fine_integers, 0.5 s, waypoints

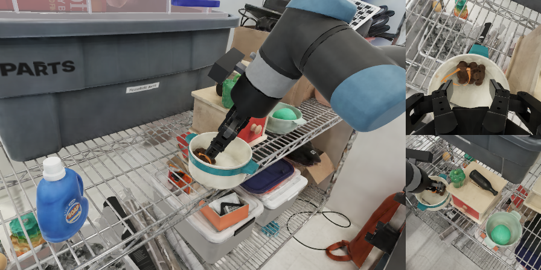R 654 43 72, 40 12 -91, 44 -89 8, 54. Camera 360 371 346, 62 -60 -51, -65 -75 9
65360,4326,7241,-29625,-7197,-6629,5392

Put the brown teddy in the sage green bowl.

66844,4854,3336,-29641,-7190,-6582,5407
